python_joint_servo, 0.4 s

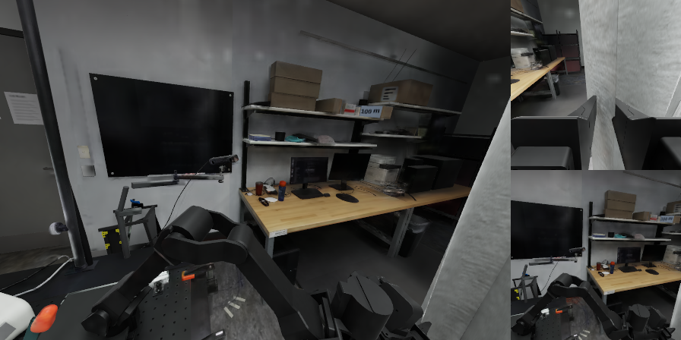R joints -31 130 80 44 -24 -1, 567 -259 162, 99 -12 -8, -13 -99 -2, 13. Camera 170 -345 504, 36 89 -27, 93 -36 7
arm.servo_j([-0.541, 2.264, 1.403, 0.771, -0.414, -0.016])
arm.gripper.move(0.013)

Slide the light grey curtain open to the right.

arm.servo_j([-0.551, 2.268, 1.411, 0.768, -0.414, -0.015])
arm.gripper.move(0.009)
